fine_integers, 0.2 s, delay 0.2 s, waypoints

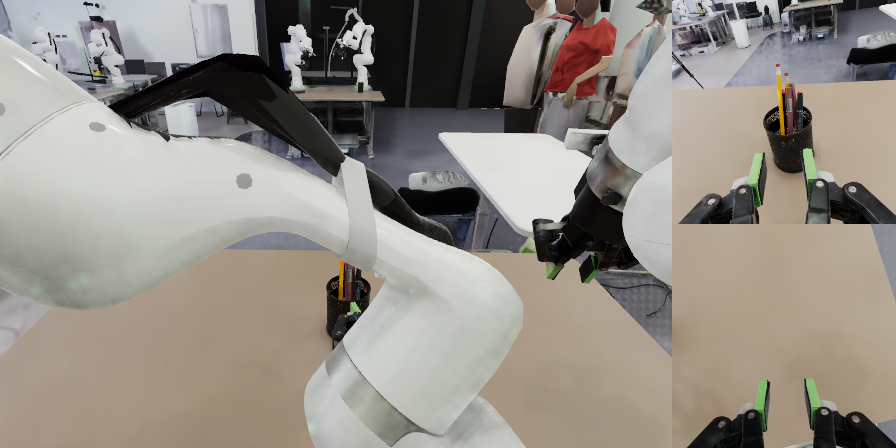R 420 -316 244, 43 -10 -90, -21 -98 1, 31. L 438 -53 156, 94 19 -27, 19 -98 -5, 31. Camera -8 -7 535, 89 1 -47, 1 -100 1
42008,-31587,24436,29874,-3111,6981,3080,43821,-5308,15648,-23846,-1856,-17953,3103

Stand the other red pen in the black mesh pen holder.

done
